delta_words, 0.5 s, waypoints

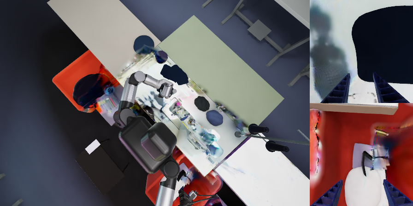R 265 1228 -555, 29 91 31, 73 0 -69, 66. L 82 1299 289, -9 99 12, 74 -1 68, 40. Camera 1334, 0 99 15, 100 0 0

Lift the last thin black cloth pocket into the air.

R right 0 tipaway 0 open 21 L left 2 down 23 away 1 tipaway 0 close 1
